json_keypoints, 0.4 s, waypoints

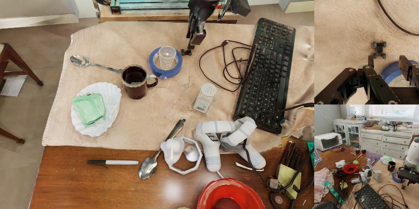R 341 51 77, 1 -11 -99, 100 1 1, 44. Camera 816 -60 556, -46 0 -89, 1 100 0
{"arm": {"points": [339.5, 64.2, 195.8, 308.7, 50.9, 76.3, 372.4, 51.4, 76.8]}}

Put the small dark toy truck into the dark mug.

{"arm": {"points": [334.6, 58.1, 145.7, 304.3, 43.9, 26.2, 367.7, 48.0, 26.5]}}
